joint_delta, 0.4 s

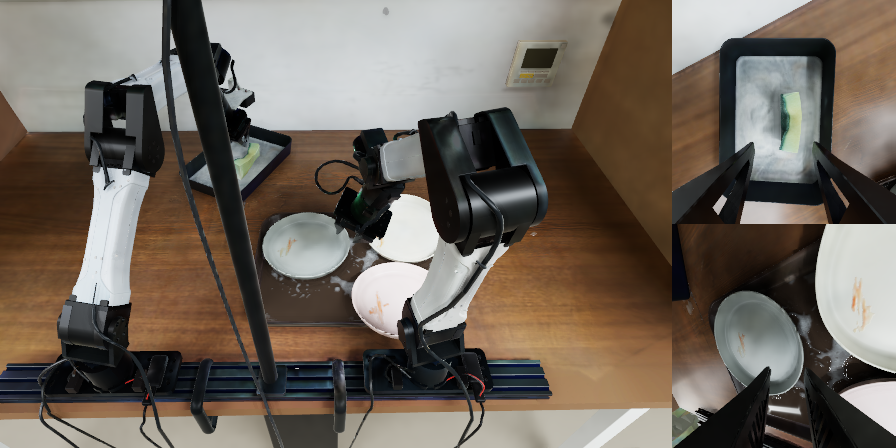R joints 14 83 43 -31 -15 37, 274 -131 73, 24 34 -91, -27 -88 -40, 35. L joints -11 140 130 -57 4 15, 557 136 110, 37 -13 -92, -42 -91 -4, 61. Camera -318 -102 693, 71 -1 -71, -1 -100 0

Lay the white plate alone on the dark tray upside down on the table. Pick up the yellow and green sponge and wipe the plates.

R500500500500500500501 L495505506505508508499
